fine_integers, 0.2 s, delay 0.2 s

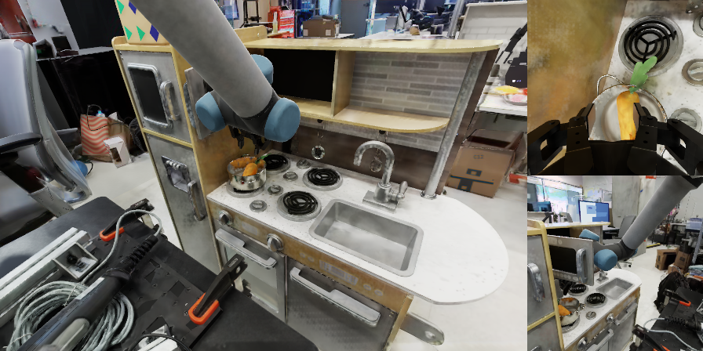R 721 179 207, 25 40 -88, 32 -89 -32, 43. Camera 195 -331 571, 63 55 -54, 63 -78 -5
72056,17921,20717,-27024,-3860,-4423,4335

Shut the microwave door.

72140,17986,21327,-27026,-3869,-4467,4346
